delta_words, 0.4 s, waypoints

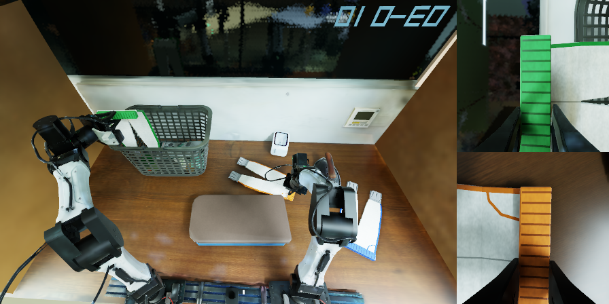R 299 823 470, 14 94 31, 89 2 -46, 27. L -410 435 538, 46 5 89, 2 100 -6, 26. Camera 862, -1 76 65, 100 2 0

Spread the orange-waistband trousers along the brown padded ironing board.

R left 39 up 96 away 34 tipaway 12 cw 3 tipleft 10 close 27 L right 4 down 32 near 32 tipaway 1 tipleft 1 close 26
